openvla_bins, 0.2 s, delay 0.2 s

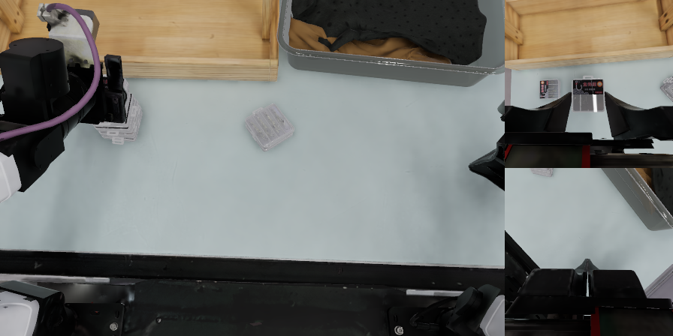R 350 -5 644, -53 -27 80, 71 -66 24, 0. L -248 -126 679, 5 -55 83, 99 10 1, 66. Camera 708, -1 -36 -93

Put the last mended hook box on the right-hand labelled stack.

128 128 128 128 128 128 0 128 128 128 128 128 128 153
